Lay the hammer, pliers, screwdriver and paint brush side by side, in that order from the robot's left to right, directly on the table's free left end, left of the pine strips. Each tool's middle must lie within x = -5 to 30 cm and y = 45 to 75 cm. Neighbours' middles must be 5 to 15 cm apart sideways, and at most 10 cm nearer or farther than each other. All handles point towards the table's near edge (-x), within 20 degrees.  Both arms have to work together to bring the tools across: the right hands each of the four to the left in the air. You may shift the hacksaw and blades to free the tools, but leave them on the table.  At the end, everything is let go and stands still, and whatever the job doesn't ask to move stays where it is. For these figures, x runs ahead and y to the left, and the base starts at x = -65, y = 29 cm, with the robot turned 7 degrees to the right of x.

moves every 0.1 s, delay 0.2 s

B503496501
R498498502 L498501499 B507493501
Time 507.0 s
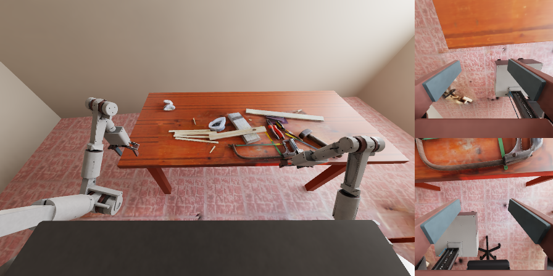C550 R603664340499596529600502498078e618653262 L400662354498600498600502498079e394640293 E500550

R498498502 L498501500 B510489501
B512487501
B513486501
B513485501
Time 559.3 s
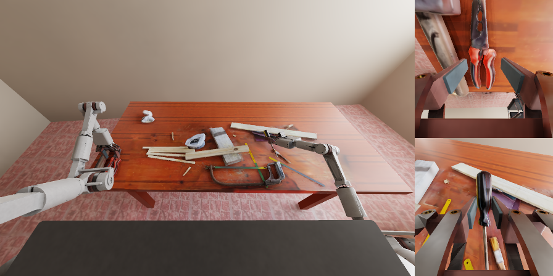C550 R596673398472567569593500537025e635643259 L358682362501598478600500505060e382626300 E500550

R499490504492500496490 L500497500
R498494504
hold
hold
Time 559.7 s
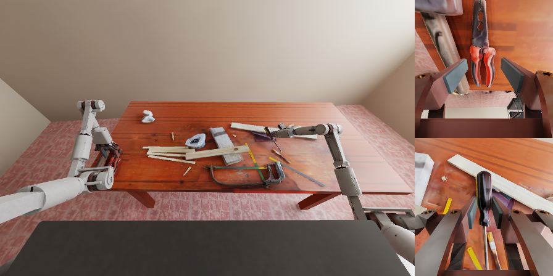C550 R597669399477577560593499537025e635639271 L358681362501598478600500505060e382626301 E500550

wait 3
R472498497499493501490e493500509
R404491487495476501490e473497533
R337477466492458499490e450490560
R392480476496472499490e466491541
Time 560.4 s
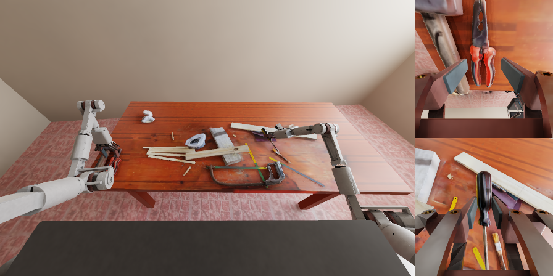C550 R580670395467580551586502552025e630638277 L358681363501598478600500505060e382626301 E500550

R393471460498467496490e460483544
R363464424497448489490e442470561
R416472452500467494490e461478539
R448479459501475493490e469478529
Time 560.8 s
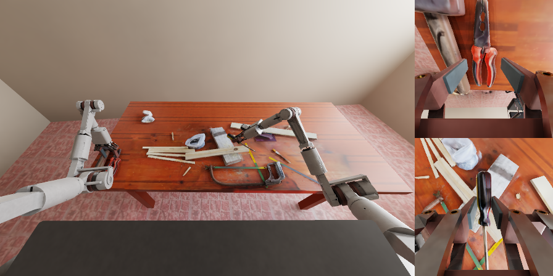C550 R530659377452585523548503588025e615633295 L357680362501598478600501506060e381626301 E500550

R458484456500475491490e471478526
R477489481501488496490e484488514
R496497499
hold
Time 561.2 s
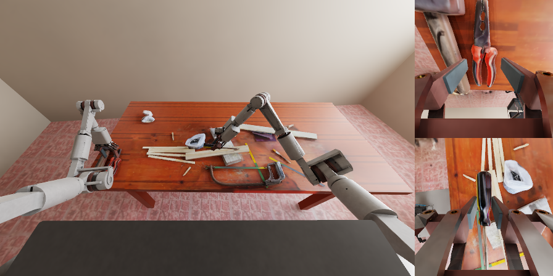C550 R505650359455589504510500600025e600624309 L357680362501598478600501506060e382626301 E500550

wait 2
L508498506501503499500e502499502
L532493521504511497500e508497506
L563486537508522494500e517496511
L595477546511533491500e524494515
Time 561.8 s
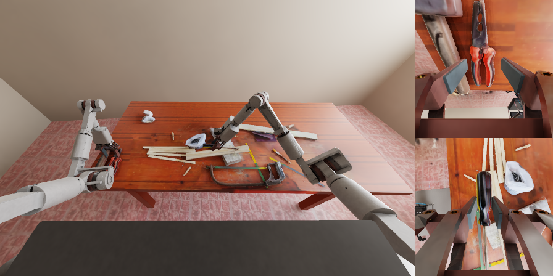C550 R505650359455589505510500599025e599623309 L363679366501598480600498499060e384625303 E500550

L622468545513540490500e530491517
L644461534514545489500e535489518
L655454514514549488500e538487518
L657451491513550488500e538485517
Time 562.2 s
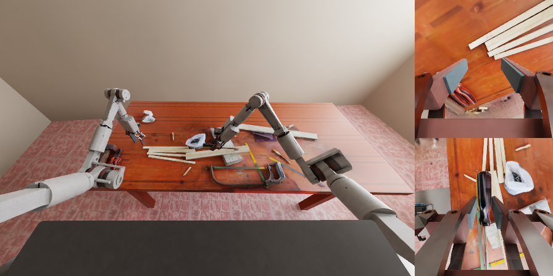C550 R505650359455589505510500599025e599623309 L413666384510599496581489443060e395622309 E500550

L649452470512549489500e538484515
L629458454510545490500e536485512
L601466448508538493500e530486509
L572475453506529496500e523488507
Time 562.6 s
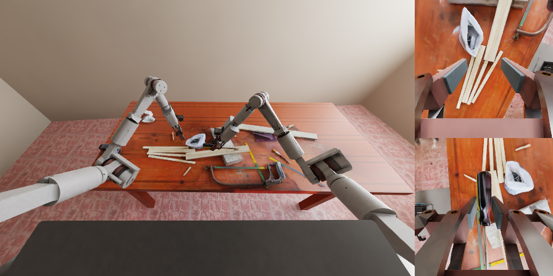C550 R505650359455589505510500599025e599623309 L477646373527596500519495402060e410616315 E500550

L540486471503517498500e514492504
L515495489501506499500e506497502
L502499498
hold
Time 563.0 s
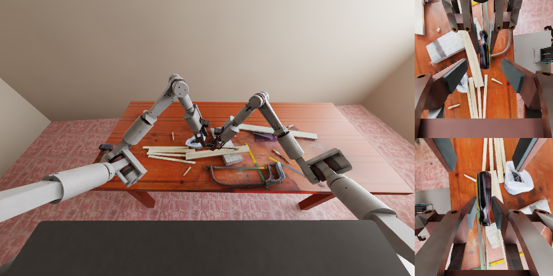C550 R505650359455589505510500599025e599623309 L497639360531595497490500400060e418612317 E500550

hold
hold
R500495500
R501489500
R501486500
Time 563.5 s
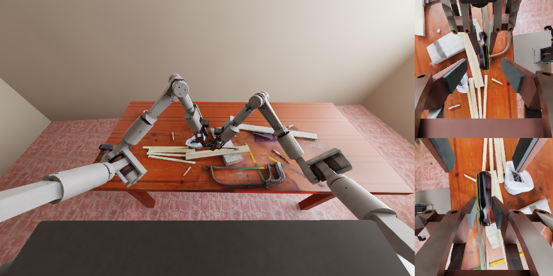C550 R506650359456589504510500599025e599623310 L497639360531595497490500400060e418612317 E500550

R500486501e490499501
R499486501e488500501
R498486499
R499486500
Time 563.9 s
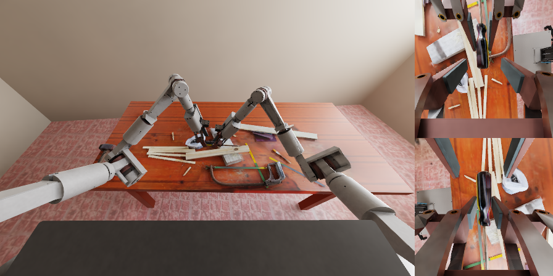C550 R506644360456589505510500599025e597621311 L497639360531595497490500400060e418612317 E500550

R500486501
R500492500e492500500
R499498500e492503497
hold
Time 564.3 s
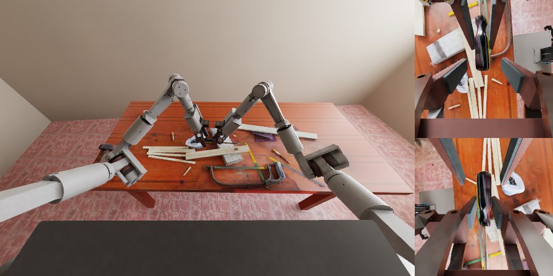C550 R506639360456589505511500599025e595620312 L497639360531595497490500400060e418612317 E500550

hold
hold
L500500500500500500460
L500500500500500500460
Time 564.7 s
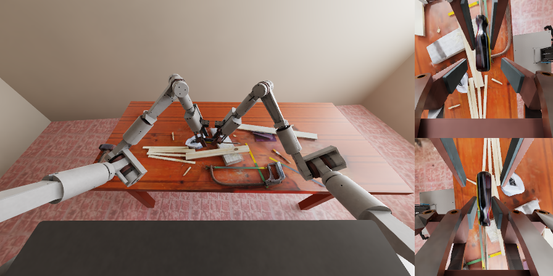C550 R506639359455589505511500599025e594621312 L497639360531595497490500400060e418612317 E500550

L500500500500500500460
L500500500500500500472
L500500500500500500476
L500500500500500500476
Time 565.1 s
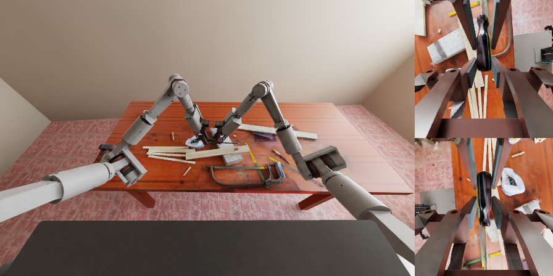C550 R506639359456590504510500599025e594621312 L498639360531595497490500400026e418612317 E500550

L500500500500500500476
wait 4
R500500500500500500514
R500500500500500500514
R501500500500500500512
hold
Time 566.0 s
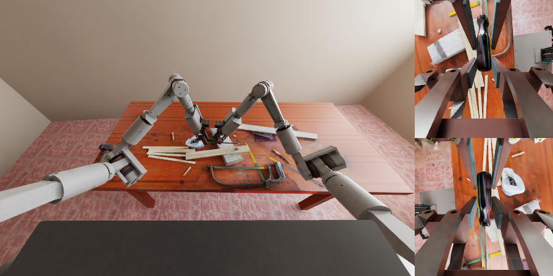C550 R506639359456590504510500599035e594621312 L498639360531595497490500400026e418612317 E500550

hold
hold
hold
R503495500500500500540
R505490500500500500540
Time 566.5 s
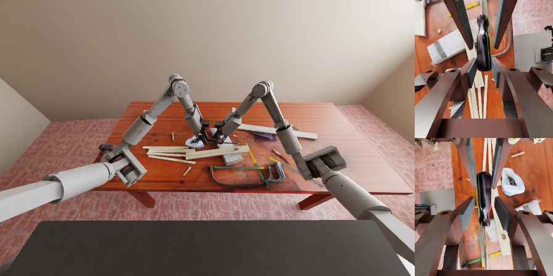C550 R506639359456589504510500599037e594621312 L498639360531595497490500400026e418612317 E500550

R506488500500500500529
R506487500500500500511e493499500
R506487500e491500500
R504487499
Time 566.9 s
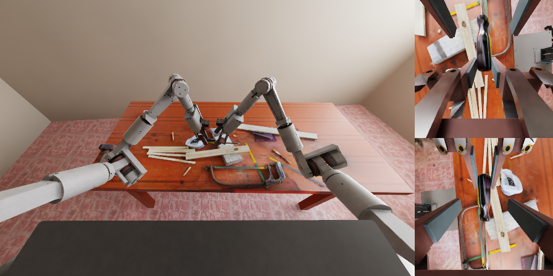C550 R509634360456590505511500599077e593619313 L498639360531595497490500400026e418612317 E500550

R506488499
R506488500
R503493500e494500500
R500498500e494502498
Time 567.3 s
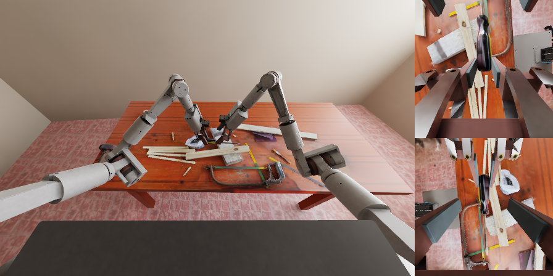C550 R510630359456589504510500599077e592618314 L498639360531595497490500400026e418612317 E500550

hold
hold
hold
L497501502500498499490e499503498
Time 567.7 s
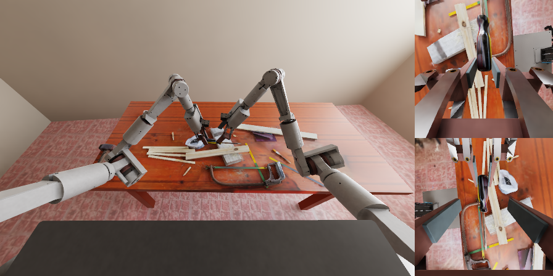C550 R511628359456589505511500599077e591618314 L498639360531595497490500400026e417613317 E500550

L489503509499492497490e495510493
L476508518499484496490e491520486
L461513524498476494490e487529478
L444520526497469493490e484536470
L424527527497463494490e481540463
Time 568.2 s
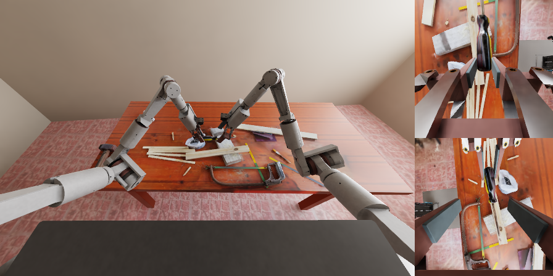C550 R511628359456589505511500599077e591618314 L488641367537593504513499401026e414620311 E500550

L406534521496459496490e480540457
L389540511495457498490e480538453
L379542496495455500490e480535449
L373541481496455503490e480531448
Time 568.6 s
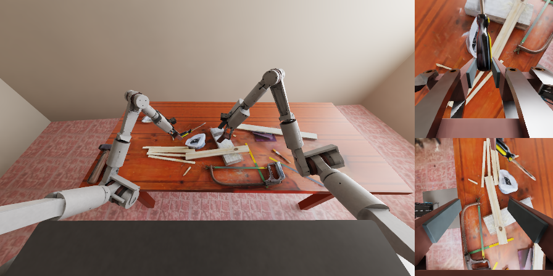C550 R511628359456589505511500599077e591618314 L448654377535591522568492427026e406636294 E500550

L377536468496459505490e483525449
L388529458496463506490e485519455
L405521456497469506490e488514460
L430513462498477505490e491509470
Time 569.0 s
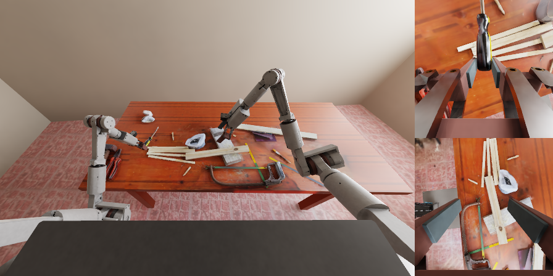C550 R511628359456589505511500599077e591618314 L395669366511594532598494483026e399647274 E500550

L459507476499486503490e495505482
L486503491499496501490e498502494
L497501498
hold
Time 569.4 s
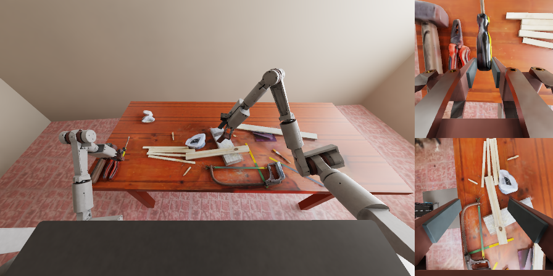C550 R511628359456589505511500599077e591618314 L376673355499595531600499505026e396650265 E500550

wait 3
R518510511499505500500e510507494
R568540533496519500500e536525477
R634576546492535497500e565541453
R595554526494524497500e544526467
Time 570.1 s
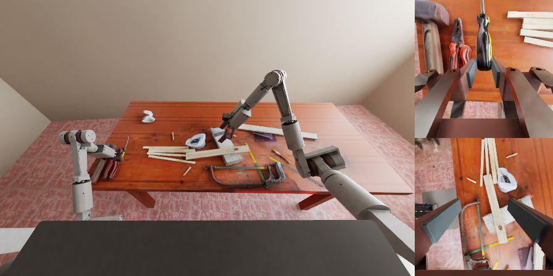C550 R523635366456589508522502597077e598622309 L375673354499595531600499505025e396650264 E500550

R623563510494526493500e552524456
R594546507496520494500e538516466
R626555489494524490500e547514454
R594538492497517493500e534510466
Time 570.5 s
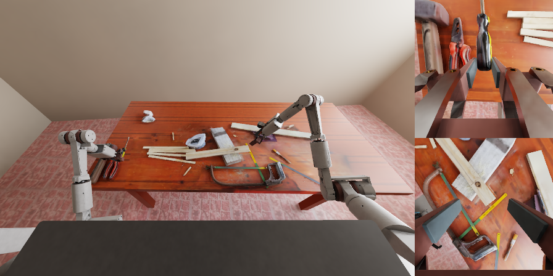C550 R573661373469594515559507580077e619633292 L376673355499595531600499505025e396650265 E500550

R602536478495517491500e536506462
R600530478496517490500e534503465
R552516485498508495500e518501481
R509503497
